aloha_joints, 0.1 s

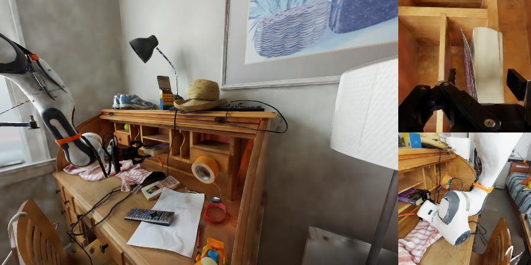R joints 22 37 0 -118 -129 105 70, 710 87 182, 89 -46 2, 1 0 -100, 66. Camera 318 -598 435, 77 61 -19, 62 -79 1
[0.379, 0.651, 0.007, -2.051, -2.244, 1.830, 1.228, 0.76]

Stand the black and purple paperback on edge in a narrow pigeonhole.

[0.384, 0.721, 0.037, -1.929, -2.094, 1.801, 1.133, 0.75]
